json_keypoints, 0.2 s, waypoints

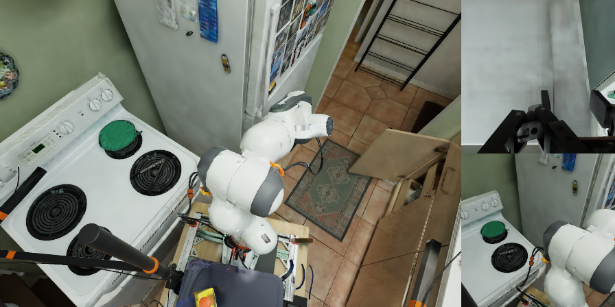R 470 23 219, 34 71 -62, -90 43 0, 49. Camera -249 -5 1138, 50 12 -86, 24 -97 0
{"arm": {"points": [428.8, -61.6, 293.8, 500.8, 8.4, 219.5, 438.6, 38.2, 219.4]}}

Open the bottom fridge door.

{"arm": {"points": [429.7, -59.6, 293.9, 483.4, 19.1, 219.6, 457.9, 31.4, 219.5]}}
